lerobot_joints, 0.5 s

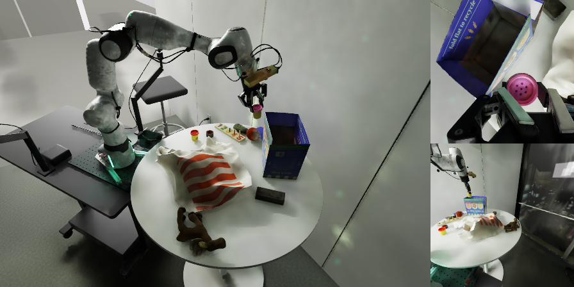R joints 23 11 5 -98 -6 128 -115, 626 320 311, 29 8 -95, -52 -82 -23, 50. Camera 941 -609 857, -39 68 -62, 87 50 0
{"j1.pos": 23.2, "j2.pos": 11.1, "j3.pos": 5.4, "j4.pos": -98.2, "j5.pos": -5.9, "j6.pos": 128.1, "j7.pos": -115.2, "grip.pos": 57}

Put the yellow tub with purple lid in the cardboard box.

{"j1.pos": 21.6, "j2.pos": 27.4, "j3.pos": 7.0, "j4.pos": -76.6, "j5.pos": -6.9, "j6.pos": 127.7, "j7.pos": -133.0, "grip.pos": 12}
